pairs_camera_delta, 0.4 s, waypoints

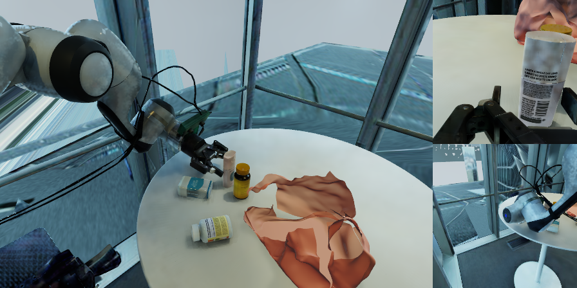R 35 76 809, 81 50 -30, -55 44 -71, 70. Camera 544, 0 -85 -53

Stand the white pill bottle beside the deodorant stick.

position x=-64 y=-53 z=-31 rotation rx=+3.3 ry=+0.7 rz=+3.9 grip=-1
